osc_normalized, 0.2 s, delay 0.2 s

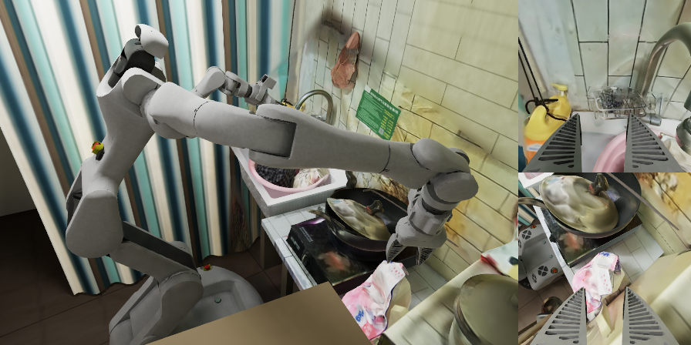R 500 -536 305, 13 23 -97, 87 -50 0, 65. L 638 398 293, 85 5 -53, 6 -100 0, 80. Base. Camera -94 -1000 1021, 32 76 -56, 92 -39 0

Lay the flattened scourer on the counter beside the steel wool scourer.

[0.000, 0.000, 0.000, 0.000, 0.000, 0.000, -0.11, 0.128, -0.082, -0.075, -0.015, 0.232, -0.001, -0.35, 0.000, 0.000, 0.000]
